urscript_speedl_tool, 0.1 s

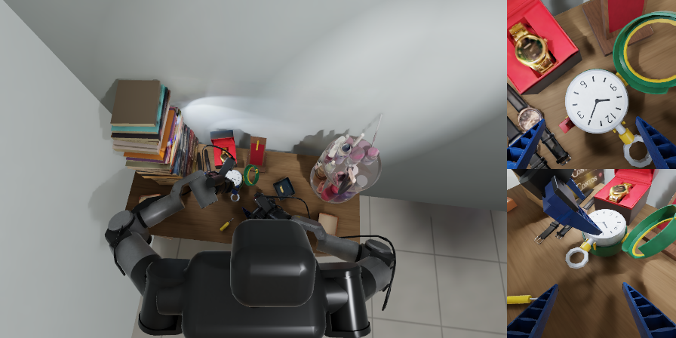R 2 1148 232, -59 62 52, 71 10 69, 75. L -103 1149 332, 24 89 39, 86 -1 -50, 100. Camera 1239, 1 95 32, 100 -1 0

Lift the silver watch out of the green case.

speedl(in_tool([-0.010, 0.020, -0.014, -0.02, -0.02, 0.00]), a=5) # right
rq_move(65) # right
speedl(in_tool([0.002, 0.011, 0.009, -0.03, 0.02, 0.01]), a=5) # left
rq_move(1) # left
